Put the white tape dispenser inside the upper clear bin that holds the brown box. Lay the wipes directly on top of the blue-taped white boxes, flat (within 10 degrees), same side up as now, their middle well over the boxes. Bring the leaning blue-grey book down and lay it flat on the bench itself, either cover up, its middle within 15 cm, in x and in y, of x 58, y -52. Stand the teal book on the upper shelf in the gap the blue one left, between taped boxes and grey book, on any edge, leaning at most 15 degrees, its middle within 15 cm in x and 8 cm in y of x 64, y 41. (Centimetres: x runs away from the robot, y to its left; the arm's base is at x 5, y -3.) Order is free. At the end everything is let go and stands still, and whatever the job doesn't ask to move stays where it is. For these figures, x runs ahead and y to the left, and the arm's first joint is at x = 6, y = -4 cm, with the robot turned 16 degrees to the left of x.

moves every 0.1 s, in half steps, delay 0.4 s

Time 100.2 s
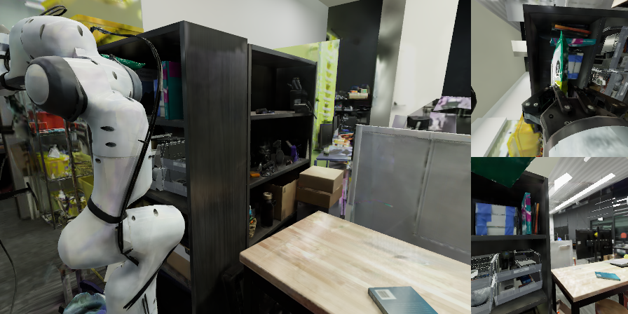C513 R368466496560504580498600496025e427497383

R507482514500508500490
R508484512501508498490
R510486513501508498490
R509488515502508501490
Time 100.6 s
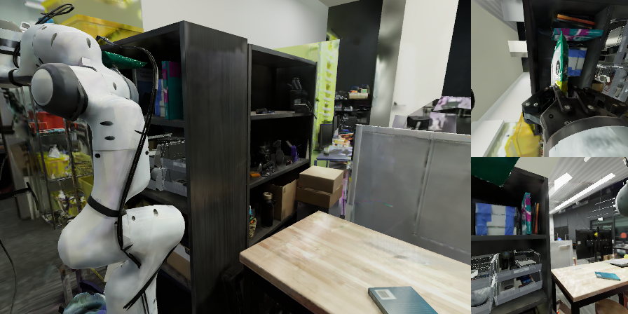C513 R367464503560508579495600494025e422499392

R507490514
R505490509
R502492501
R502494496
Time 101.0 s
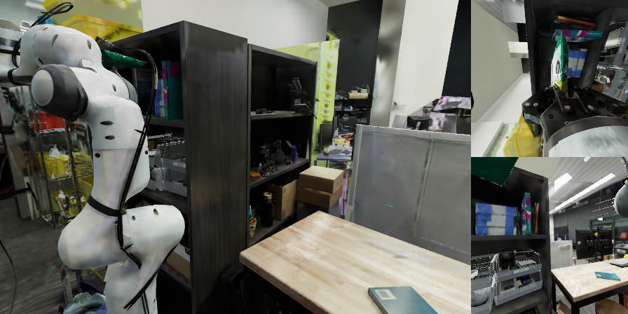C513 R367463504562507578496600494025e421500394

R501496494
R501498494
R502500496
hold
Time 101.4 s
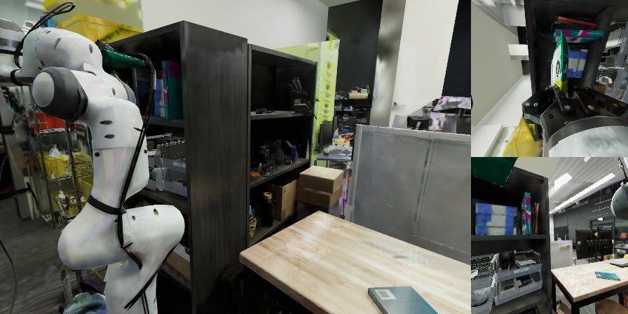C513 R368462505564508577495600494025e419501396

hold
hold
hold
hold
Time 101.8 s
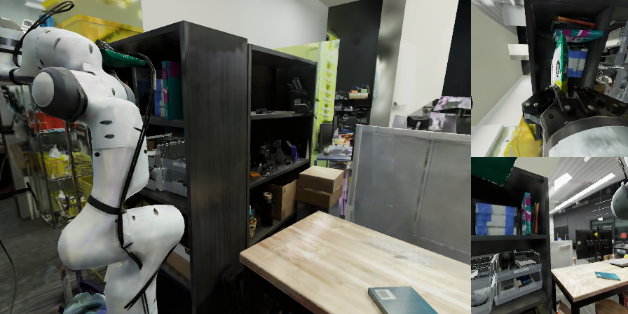C513 R368462505563508577495600494025e419501396

hold
hold
hold
hold
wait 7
